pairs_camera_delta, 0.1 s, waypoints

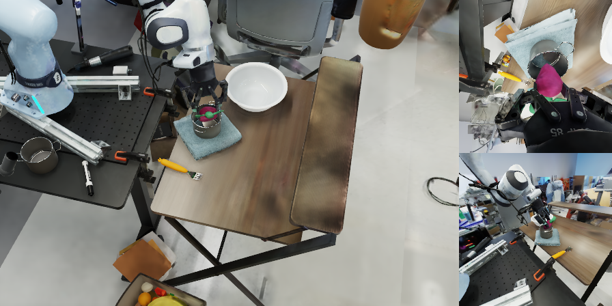R -66 -118 1415, 11 88 46, 97 -20 15, 55. Camera 1220, 1 -57 -83

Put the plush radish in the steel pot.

position x=+2 y=+5 z=+14 rotation rx=+0.6 ry=-0.3 rz=+0.0 grip=-40
